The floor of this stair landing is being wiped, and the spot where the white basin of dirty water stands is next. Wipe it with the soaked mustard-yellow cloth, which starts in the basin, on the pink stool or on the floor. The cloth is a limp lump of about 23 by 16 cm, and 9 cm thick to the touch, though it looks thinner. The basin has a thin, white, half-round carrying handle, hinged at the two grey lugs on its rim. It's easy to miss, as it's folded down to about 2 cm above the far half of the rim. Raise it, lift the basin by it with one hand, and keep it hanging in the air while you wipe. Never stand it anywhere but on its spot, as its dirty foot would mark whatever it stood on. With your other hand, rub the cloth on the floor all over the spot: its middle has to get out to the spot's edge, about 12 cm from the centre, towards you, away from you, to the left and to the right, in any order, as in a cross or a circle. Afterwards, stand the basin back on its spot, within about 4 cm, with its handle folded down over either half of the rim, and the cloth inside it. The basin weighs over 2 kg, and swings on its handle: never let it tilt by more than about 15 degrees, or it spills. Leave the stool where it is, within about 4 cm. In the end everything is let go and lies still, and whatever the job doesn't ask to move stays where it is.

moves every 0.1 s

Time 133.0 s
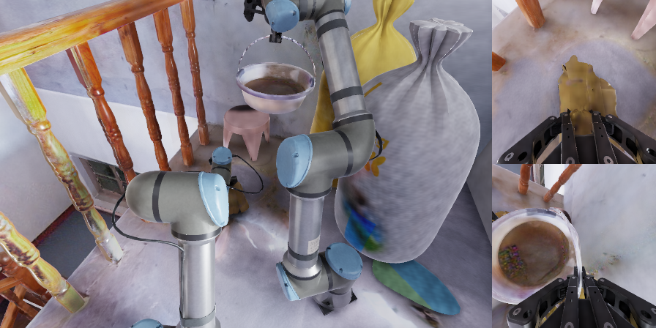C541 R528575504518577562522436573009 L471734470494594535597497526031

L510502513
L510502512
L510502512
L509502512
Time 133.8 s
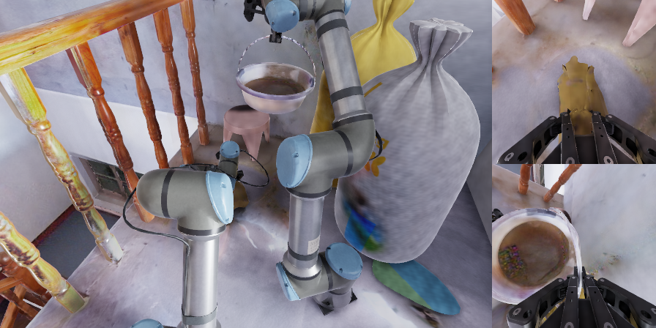C541 R528575504518577562522436573009 L478734479494594535597497526031

L517503504
L517504503
L516504502
L516504502
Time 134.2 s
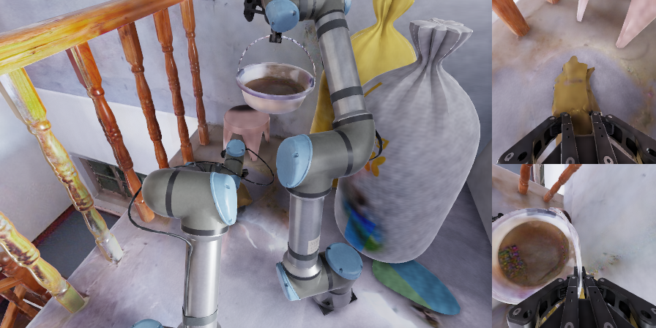C541 R528575504518577562522436573009 L483733481493593535596497526031

L517504502
L516504502
L514504496
L514503491
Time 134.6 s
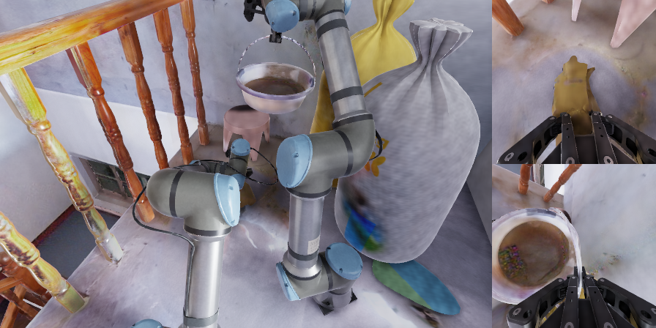C541 R528575504518577562522436573009 L488733481493593535596497526031

L514503487
L515503487
L514502487
L514502487
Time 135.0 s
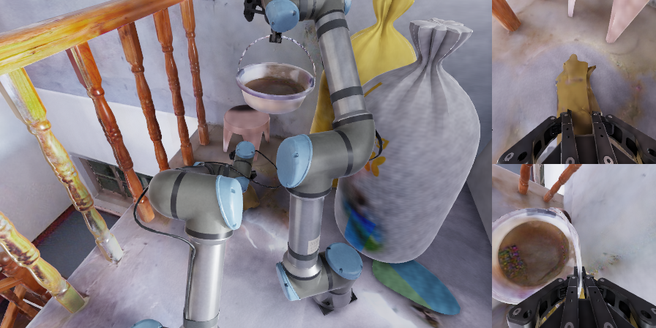C541 R528575504518577562522436573009 L493734478493594535597497526031

L514502487
L510502490
L504481482
L498460474
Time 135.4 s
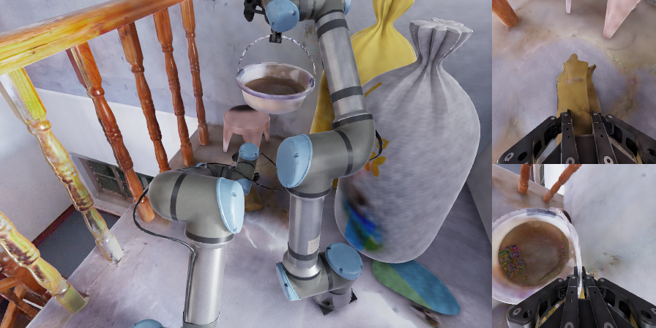C541 R528575504518577562522436573009 L495730472493594534597497526031

L498463479
L500485492
L501502500
L501503500
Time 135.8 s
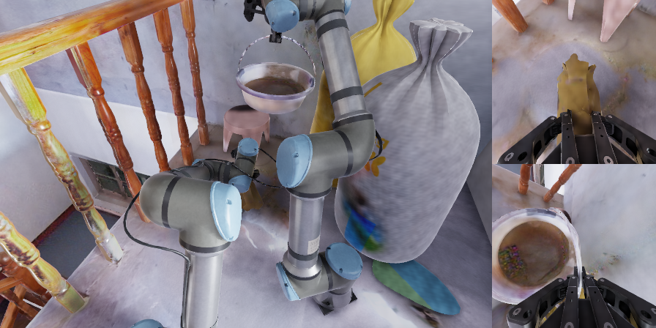C541 R528575504518577562522436573009 L495723469494594534597497526031

L500500500
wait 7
L491494498
L467479489
L435461474
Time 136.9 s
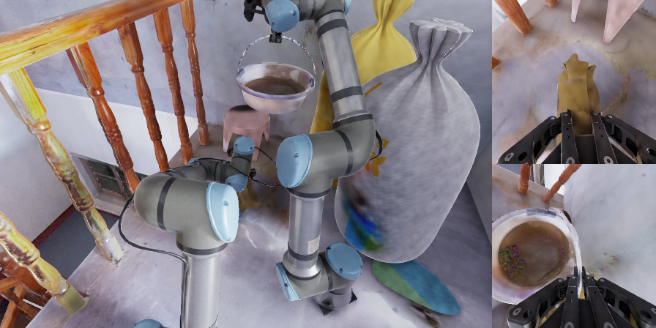C541 R528575504518577562522436573009 L488719466494594534597497526031

L409447456499501501490
L399444439
L401449426499502502490
L414461419
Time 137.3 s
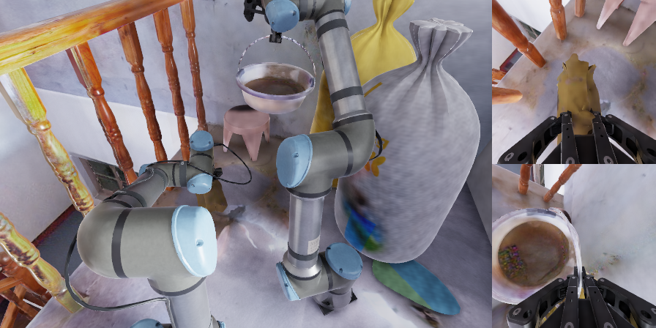C541 R528575504518577562522436573009 L453700444493594533597499524031

L432473423500501501490
L453485435501501501490
L473493458
L489499481
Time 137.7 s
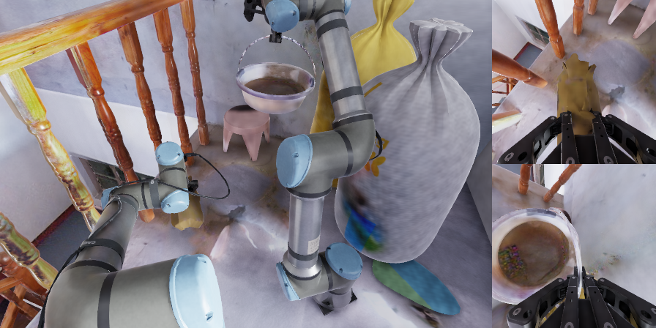C541 R528575504518577562522436573009 L437694423492593535597500523031

L497501495
L500502499
L500502499
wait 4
R498504499
R497508498
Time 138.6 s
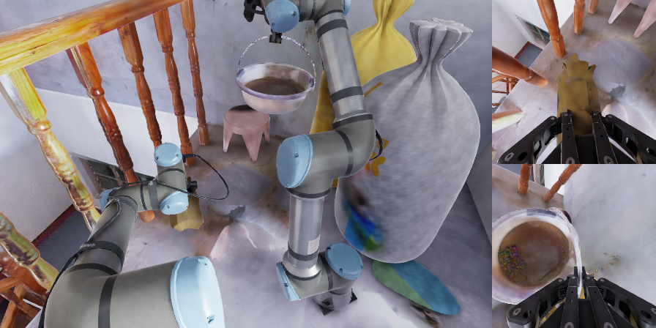C541 R527576504518577561522436573009 L436694422492594534597500523031

R495512497
R495512496
R494514495
R494514495
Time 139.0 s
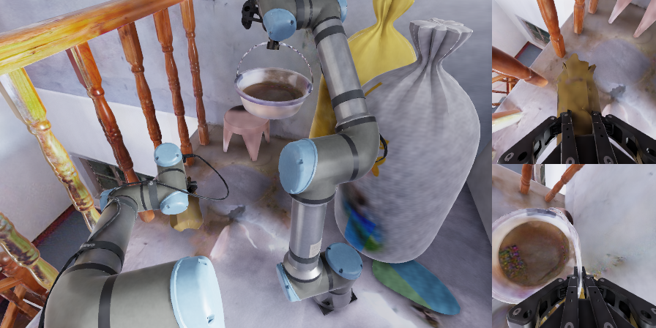C541 R526581503519577561522436573009 L436694422492594534597500523031

R496509496
R496508496
R496510496
R494515495
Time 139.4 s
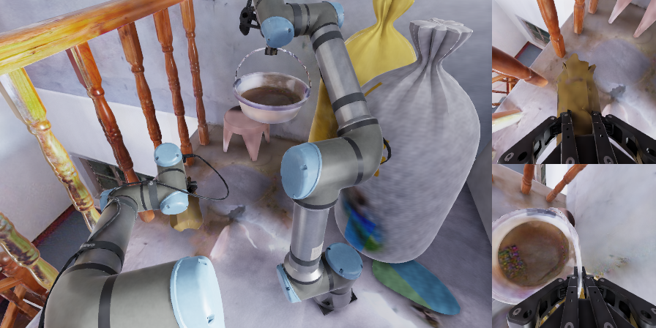C541 R524585501518577561522436573009 L436694422492594534597500523031

R494514495
R494514495
R494514495
R495513496
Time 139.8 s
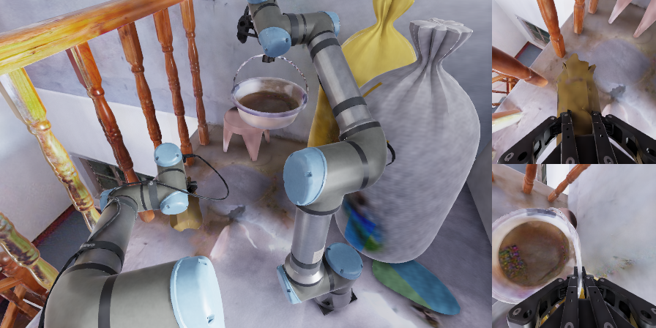C541 R522591500518577561522436573009 L436694422492594534597500523031

R495512496
R495512496
R494514495
R494514495
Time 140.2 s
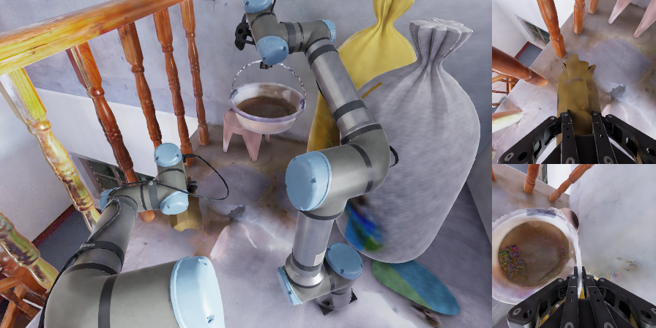C541 R520596498518577561522436573009 L436694422492594534597500523031

R494514495
R495514495
R494514495
R495511496
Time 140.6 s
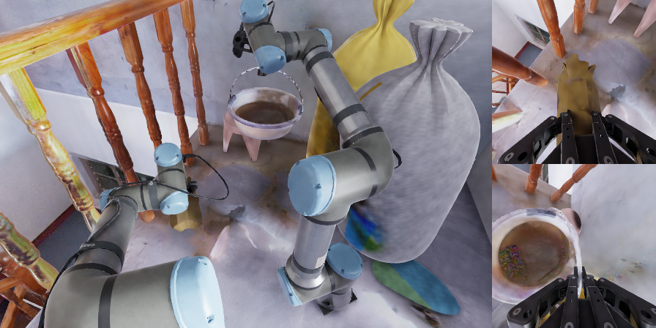C541 R518601497518577561522436573009 L436694422492594534597500523031

R495511496
R496512496
R494515495
R494514495
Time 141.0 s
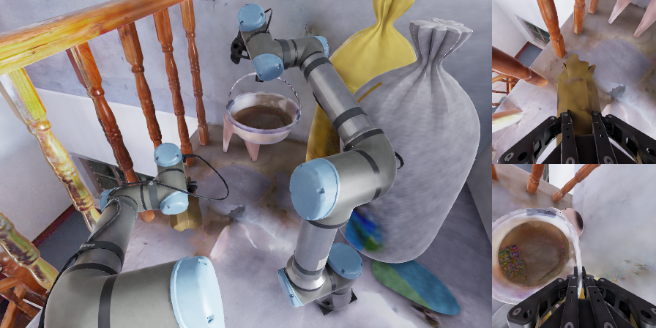C541 R517605496518577561522436573009 L436694422492594534597500523031

R494514495
R495514495
R494514496
R495511496
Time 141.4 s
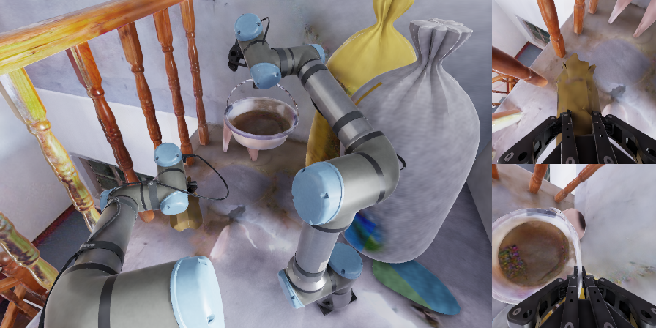C541 R515611494518577561522436573009 L436694422492594534597500523031

R495511496
R496512495
R495515495
R495514496
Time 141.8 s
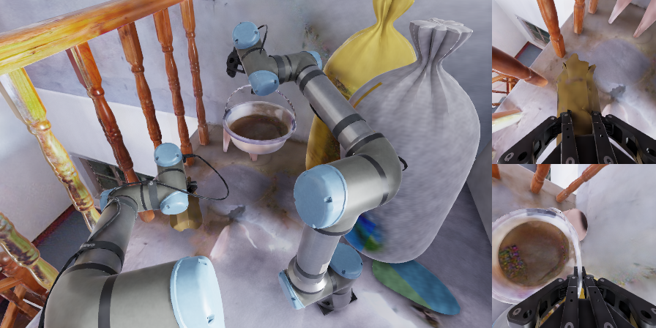C541 R513616492518577561522436573009 L436694422492594534597500523031

R494514496
R494514495
R494515495
R495512496
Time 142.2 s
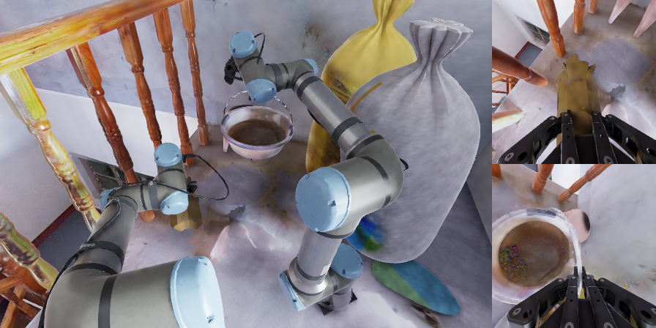C541 R511621491518577561522436573009 L436694422492594534597500523031

R495511496
R495512496
R495514495
R495514496
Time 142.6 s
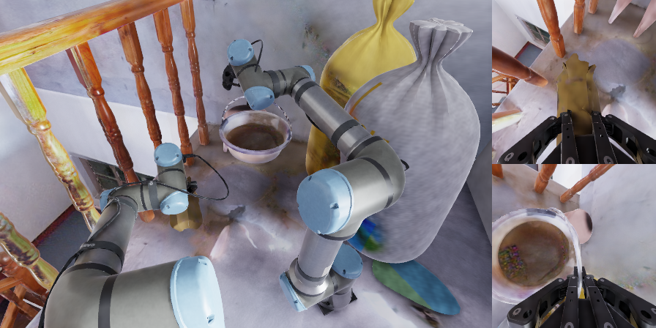C541 R509626490518577561522436573009 L436694422492594534597500523031

R495514495
R494515495
R494515495
R495511496
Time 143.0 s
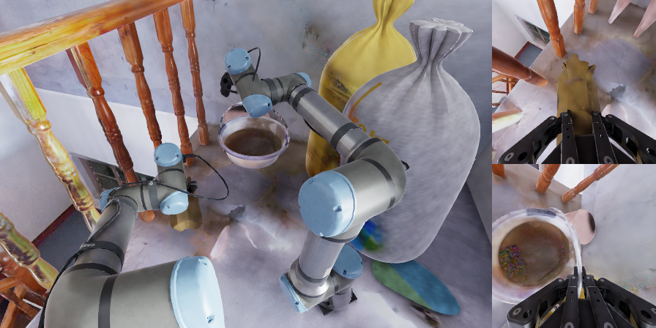C541 R507632488518577561522436573009 L436694422492594534597500523031

R496511496
R495512496
R494515495
R494514496
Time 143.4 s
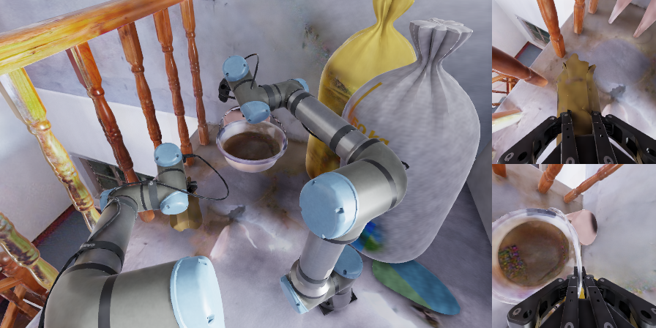C541 R506636487518577562522436573009 L436694422492594534597500523031

R495515496
R495514496
R494515495
R495512496
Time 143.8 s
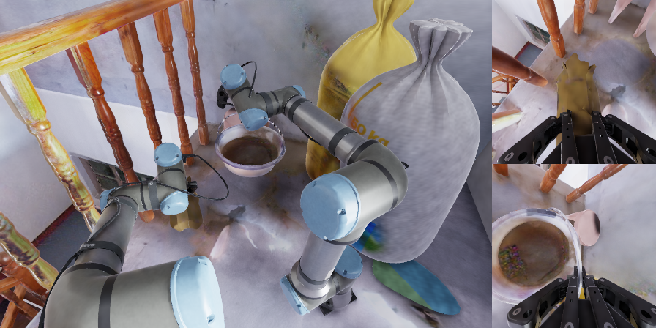C541 R504642485518577562522436573009 L436694422492594534597500523031

R495512496
R496514497
R495516496
R495516496
